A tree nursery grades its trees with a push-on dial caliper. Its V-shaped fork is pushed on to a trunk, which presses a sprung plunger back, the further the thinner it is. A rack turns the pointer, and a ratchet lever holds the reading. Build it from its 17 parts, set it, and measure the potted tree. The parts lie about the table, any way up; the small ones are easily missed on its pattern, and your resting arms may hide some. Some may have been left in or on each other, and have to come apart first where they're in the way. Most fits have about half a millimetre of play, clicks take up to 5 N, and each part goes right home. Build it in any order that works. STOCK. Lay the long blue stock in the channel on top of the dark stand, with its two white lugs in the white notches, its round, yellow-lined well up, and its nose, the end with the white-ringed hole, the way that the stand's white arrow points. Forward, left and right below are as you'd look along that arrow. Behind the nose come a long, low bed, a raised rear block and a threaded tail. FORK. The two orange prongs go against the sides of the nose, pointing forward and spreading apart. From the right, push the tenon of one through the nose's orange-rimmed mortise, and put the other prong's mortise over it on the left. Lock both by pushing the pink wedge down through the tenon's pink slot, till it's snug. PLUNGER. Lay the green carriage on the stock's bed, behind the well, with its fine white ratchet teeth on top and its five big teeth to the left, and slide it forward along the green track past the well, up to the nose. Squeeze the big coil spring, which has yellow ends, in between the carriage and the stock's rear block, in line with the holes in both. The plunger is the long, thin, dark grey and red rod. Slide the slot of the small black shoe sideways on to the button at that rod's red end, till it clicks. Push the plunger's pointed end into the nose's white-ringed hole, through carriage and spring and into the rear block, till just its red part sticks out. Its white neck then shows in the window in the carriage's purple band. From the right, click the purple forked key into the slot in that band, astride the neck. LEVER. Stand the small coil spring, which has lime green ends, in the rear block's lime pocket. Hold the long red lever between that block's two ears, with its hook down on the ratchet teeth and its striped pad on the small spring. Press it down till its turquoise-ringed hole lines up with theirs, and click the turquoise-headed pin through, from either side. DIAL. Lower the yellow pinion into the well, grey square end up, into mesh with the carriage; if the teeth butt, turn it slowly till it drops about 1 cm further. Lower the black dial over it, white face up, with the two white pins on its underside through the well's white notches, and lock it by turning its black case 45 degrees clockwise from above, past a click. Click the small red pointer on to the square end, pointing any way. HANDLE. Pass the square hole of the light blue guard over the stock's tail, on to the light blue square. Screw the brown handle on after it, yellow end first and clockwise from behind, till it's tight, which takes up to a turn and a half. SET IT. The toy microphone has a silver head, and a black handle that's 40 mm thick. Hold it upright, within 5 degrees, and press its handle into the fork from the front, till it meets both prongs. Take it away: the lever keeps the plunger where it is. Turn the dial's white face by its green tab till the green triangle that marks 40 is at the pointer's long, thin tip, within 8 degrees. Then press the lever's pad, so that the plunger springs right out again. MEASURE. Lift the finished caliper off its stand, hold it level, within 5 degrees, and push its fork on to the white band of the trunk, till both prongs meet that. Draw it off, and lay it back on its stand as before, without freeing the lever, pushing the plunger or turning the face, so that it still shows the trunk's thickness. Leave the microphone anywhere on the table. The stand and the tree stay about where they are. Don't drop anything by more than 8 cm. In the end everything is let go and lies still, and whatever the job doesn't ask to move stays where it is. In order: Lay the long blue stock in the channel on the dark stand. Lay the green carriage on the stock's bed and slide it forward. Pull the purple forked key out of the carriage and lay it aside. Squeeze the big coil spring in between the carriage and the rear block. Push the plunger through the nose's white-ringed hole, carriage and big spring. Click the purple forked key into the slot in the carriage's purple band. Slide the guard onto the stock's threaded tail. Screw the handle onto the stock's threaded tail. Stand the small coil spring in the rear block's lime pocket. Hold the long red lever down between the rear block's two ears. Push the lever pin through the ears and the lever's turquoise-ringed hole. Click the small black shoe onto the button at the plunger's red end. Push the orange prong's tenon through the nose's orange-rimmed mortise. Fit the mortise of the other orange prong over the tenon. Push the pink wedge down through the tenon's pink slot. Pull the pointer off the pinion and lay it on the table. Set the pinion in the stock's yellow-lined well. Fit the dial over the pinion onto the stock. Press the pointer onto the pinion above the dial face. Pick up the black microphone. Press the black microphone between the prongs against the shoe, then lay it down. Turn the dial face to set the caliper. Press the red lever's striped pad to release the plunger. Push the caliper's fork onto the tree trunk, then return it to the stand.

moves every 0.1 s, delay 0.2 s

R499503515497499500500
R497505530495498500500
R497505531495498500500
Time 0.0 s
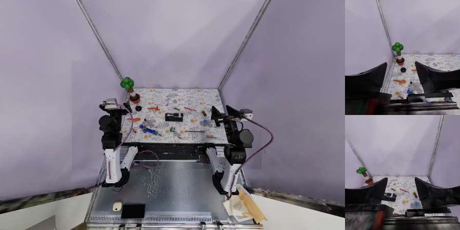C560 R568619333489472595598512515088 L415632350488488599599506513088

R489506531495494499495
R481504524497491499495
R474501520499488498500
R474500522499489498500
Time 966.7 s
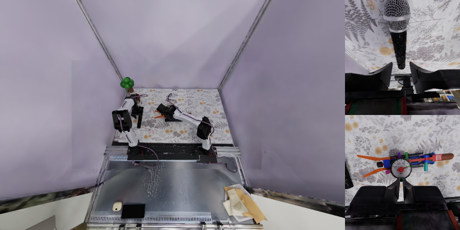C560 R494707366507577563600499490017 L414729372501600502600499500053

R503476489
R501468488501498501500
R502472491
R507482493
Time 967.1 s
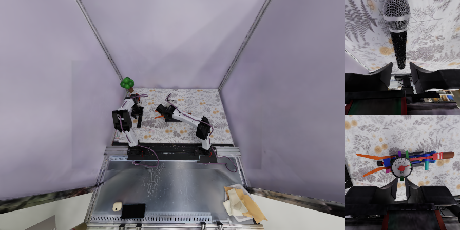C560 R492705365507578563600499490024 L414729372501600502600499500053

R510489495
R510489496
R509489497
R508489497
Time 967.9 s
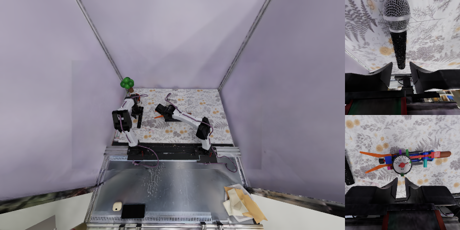C560 R492703363507578562600498491024 L414729372501600502600499500053

R501494501
R500499502
R499502502
R500502502
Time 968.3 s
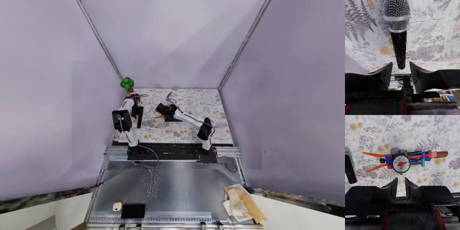C560 R494699362505577563600500491024 L414729372501600502600499500053

R499502502
R499502502
R499502501
R499502501
R499502501
R499503501
R499503500
R500503500
R499503500
R502497499499500498500
R504491497498499497500
R503485499498496498493
R503482501497494499493
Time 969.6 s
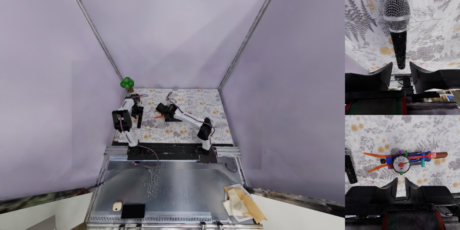C560 R493698363505577564600500492024 L414729372501600502600499500053

R511491506494489499478
R518500509491485499482
R528510511486480497490
R532511509484476498500
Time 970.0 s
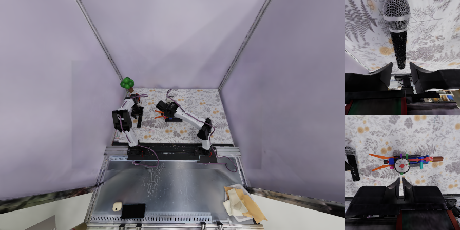C560 R494693365502577564600499497005 L414729372501600502600499500053

R532508507484474500500
R531507507484473501500
R520505502488477503500
R518505504488478503500
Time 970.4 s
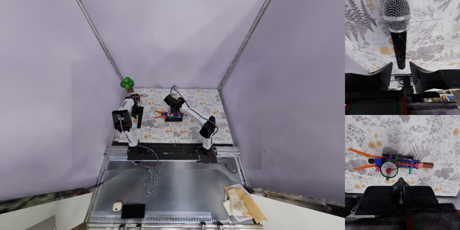C560 R507698371500585552599493513000 L414729372501600502600499500053

R519506504488478503500
R512503501490482504500
R514504505491486504500
R512505505492489504500
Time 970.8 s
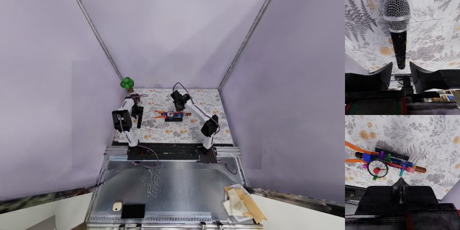C560 R516700376493590542595493529000 L414729372501600502600499500053

R509506505493490504500
R507509505494493504500
R505510505495494504500
R501511503495495504500
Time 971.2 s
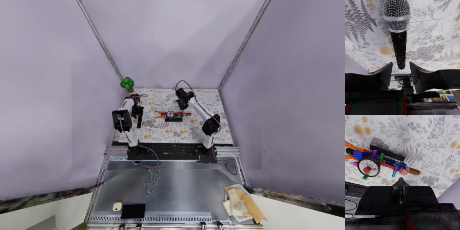C560 R522700379490592538593495537000 L414729372501600502600499500053

R498510501496496504500
R496512499496497504500
R495513497496498504500
R495516496496498504500
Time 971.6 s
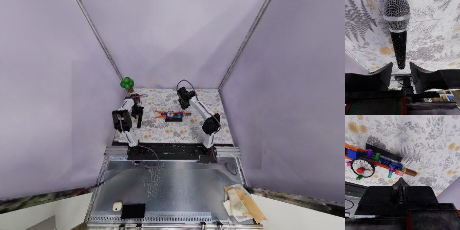C560 R525702381490593536592495539000 L414729372501600502600499500053

R496517496495499504500
R496517496495499504500
R495512497496499505500
R495511497496499505500
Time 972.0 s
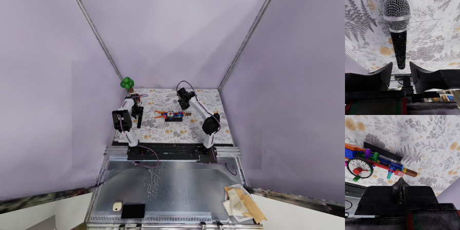C560 R525704381491593535592494540000 L414729372501600502600499500053

R494510497497499505500
R494508497497499505500
R494508496497499504500
R494507496497499504500
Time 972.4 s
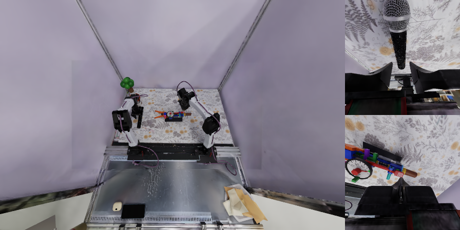C560 R525705381490593534592495540000 L414729372501600502600499500053

R495506496497499504500
R496503498498499503500
R498501499
hold
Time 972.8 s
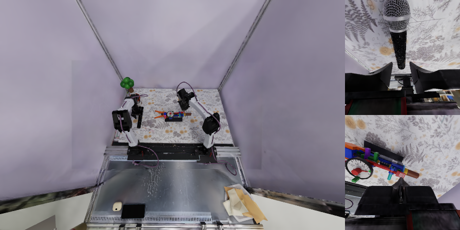C560 R524707380488594532591498541000 L414729372501600502600499500053

hold
hold
hold
hold
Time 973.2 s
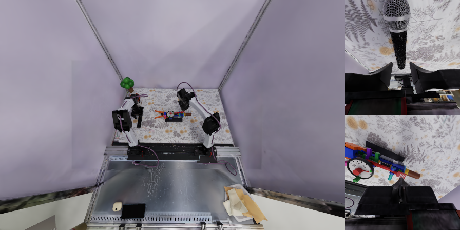C560 R524707380486594531591500541000 L414729372501600502600499500053

R500502501
R498504501501500500500
R498507501
R498509501
R498507501
R497505501
R497504501
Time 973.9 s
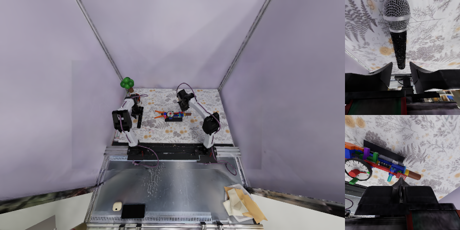C560 R524710380487594531591499541000 L414729372501600502600499500053

R497503501
R498504501
R498506501501499500500
R498506500
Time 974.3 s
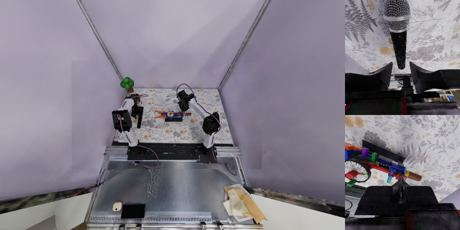C560 R524712380487594531591499541000 L414729372501600502600499500053

R498506500
R498506500
R498507500
R498506500
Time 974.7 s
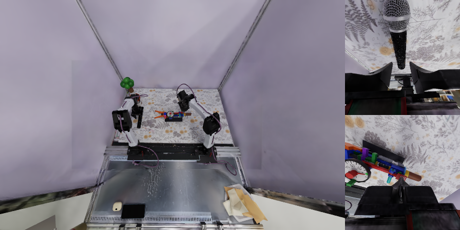C560 R524712380486594532591499541000 L414729372501600502600499500053

R498506500
R500506498498500499500
R501507496497500498500
R502499494497500498500
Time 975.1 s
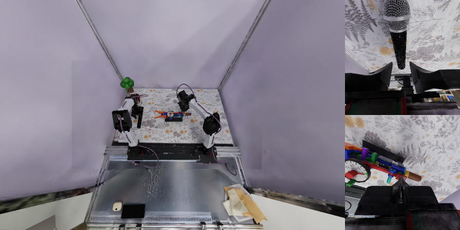C560 R524712380486594532591499541000 L414729372501600502600499500053

R503492492496500497500
R501479496497500498500
R500466500499500499500
R499470502
R501479498
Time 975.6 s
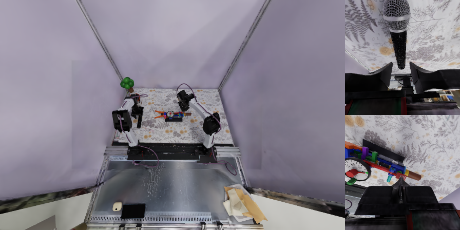C560 R524710380487594531591499541000 L414729372501600502600499500053

R503491494
R504495493498500498500
R502494495
R502494496
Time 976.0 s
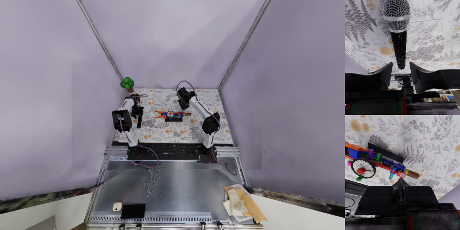C560 R524705381486594532591499541000 L414729372501600502600499500053

R502494497
R501494499
R500495501
R500497501
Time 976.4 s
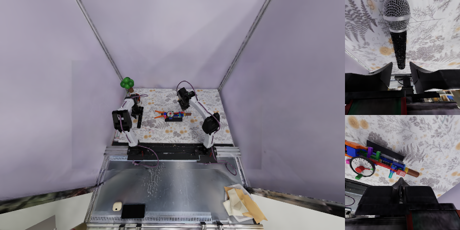C560 R524704380487594531591499541000 L414729372501600502600499500053

hold
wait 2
R498504503501501500500
R496509506502501501500
R496514504
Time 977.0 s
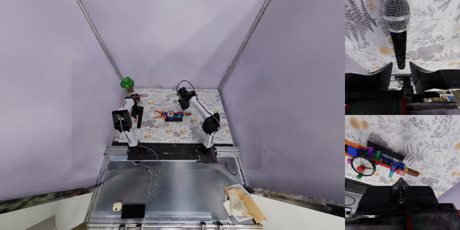C560 R524704380487594531591499541000 L414729372501600502600499500053

R496520503
R497522500500500500500
R497517500
R497513500501500500500
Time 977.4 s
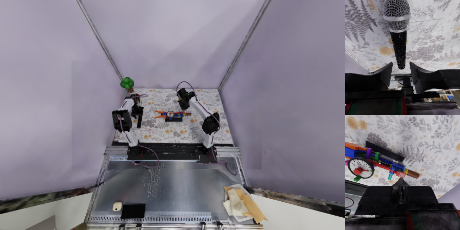C560 R524707380487594531591499541000 L414729372501600502600499500053

R498513499499500500500
R500513498498501499500
R500514498
R501516497497501498500
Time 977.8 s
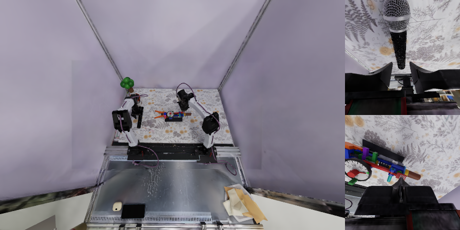C560 R524710380488595530591498541000 L414729372501600502600499500053

R501519496496501498500
R501519497495501498500
R501521496495501498500
R501519496495501498500
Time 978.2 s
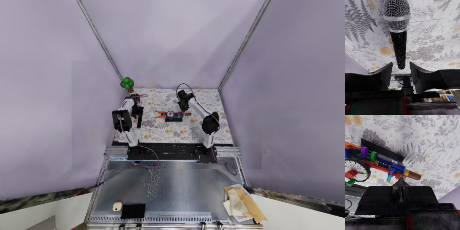C560 R524711380489595529591498541000 L414729372501600502600499500053

R501518495495501498500
R501518496496501498500
R501517496496501498500
R501518496496501498500
R501518496496501498500
R502517496496501498500
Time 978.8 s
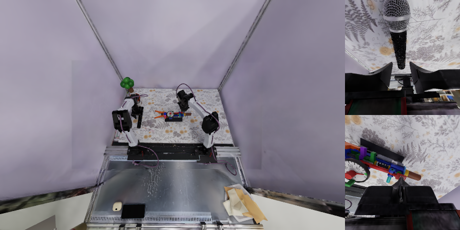C560 R524712380489595529591498541000 L414729372501600502600499500053

R501515496496501499500
R500513496496500499500
R500513496496500499500
R499507497498500500500
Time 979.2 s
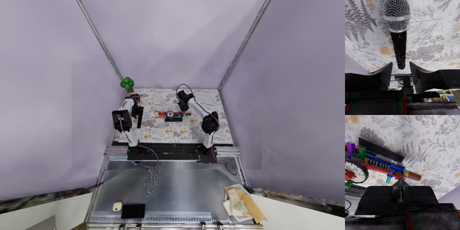C560 R525713379490595529591497541000 L414729372501600502600499500053

R498502499500500501500
R498498499
R498495499501500502500
R498488497
R499482496
R497472499502500502500
R496462502504500503500
R496466502504500503500
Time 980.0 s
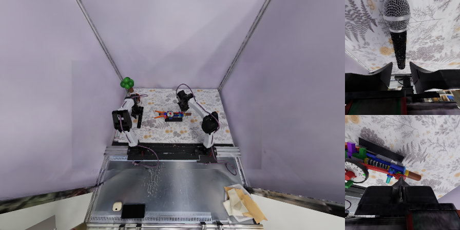C560 R525712379490595529591497541000 L414729372501600502600499500053

R498476500502500502500
R500485497
R499486498
R498485499502500502500
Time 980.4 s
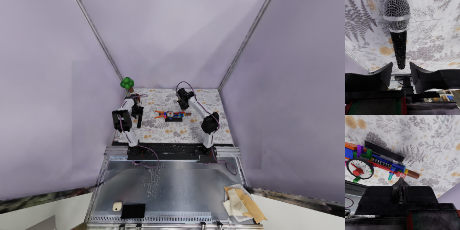C560 R524707380489595530591498541000 L414729372501600502600499500053

R498484500503500503500
R497485501503500503500
R498489499502500502500
R499490499
